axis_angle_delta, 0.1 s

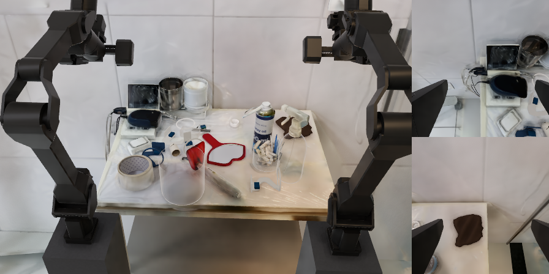R 359 -299 292, 77 1 -63, 1 -100 0, 86. L 350 301 273, 73 1 -68, 1 -100 0, 86. Camera -610 -26 741, 80 5 -59, 6 -100 0

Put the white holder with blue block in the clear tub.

left position: 0.0 -0.3 -0.1; rotation: -0.44 0.90 -0.05 1.1
